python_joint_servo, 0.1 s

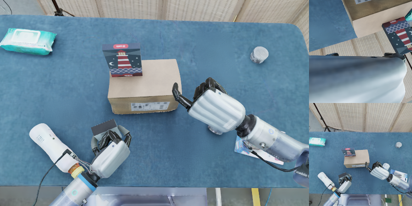R joints 70 -82 -42 -87 -83 116 -62, 393 -112 275, 77 22 -60, -3 95 32, 96, tips -16 79 127, -23 162 129, -26 82 77, -42 82 68, -57 81 56. L joints 23 -114 -34 -94 174 30 71, 312 124 113, 74 32 -59, 42 -91 3, 67, tips 9 86 124, 24 144 140, 34 77 102, 40 80 69, 56 80 59. Camera 148 7 758, 38 -3 -92, 2 -100 4
right.servo_j([1.214, -1.426, -0.730, -1.527, -1.456, 2.031, -1.081])
right.gripper.move(0.096)
right.move_thumb(-0.016, 0.079, 0.127)
right.move_index(-0.023, 0.162, 0.129)
right.move_middle(-0.026, 0.082, 0.077)
right.move_ring(-0.042, 0.082, 0.068)
right.move_little(-0.057, 0.081, 0.056)
left.servo_j([0.400, -1.996, -0.593, -1.637, 3.033, 0.526, 1.231])
left.gripper.move(0.067)
left.move_thumb(0.009, 0.086, 0.124)
left.move_index(0.024, 0.144, 0.140)
left.move_middle(0.034, 0.077, 0.102)
left.move_ring(0.040, 0.080, 0.069)
left.move_little(0.056, 0.080, 0.059)

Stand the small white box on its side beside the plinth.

right.gripper.move(0.101)
left.servo_j([0.340, -2.012, -0.571, -1.568, 2.989, 0.553, 1.275])
left.gripper.move(0.021)
